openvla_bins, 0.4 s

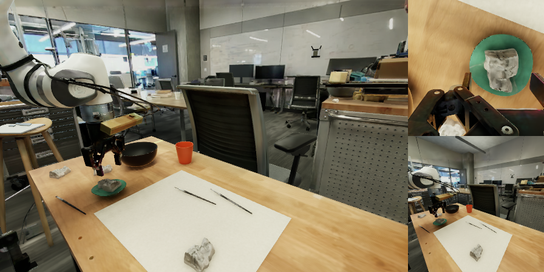R -309 107 662, 3 94 34, -37 33 -87, 69. Camera 387, -2 -95 -31

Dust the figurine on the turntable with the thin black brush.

93 146 102 126 147 133 86
